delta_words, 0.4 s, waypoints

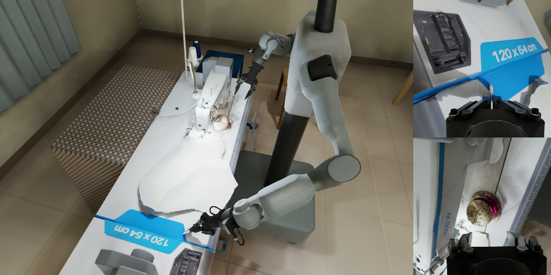R 183 879 1139, -43 85 -31, 89 45 -1, 66. L -69 1051 466, -75 66 5, -53 -64 55, 5. Camera 1068, 0 73 69, 100 0 0

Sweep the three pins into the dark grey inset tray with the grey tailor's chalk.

R tipaway 0 open 1 L right 3 up 4 near 1 tipaway 0 open 15
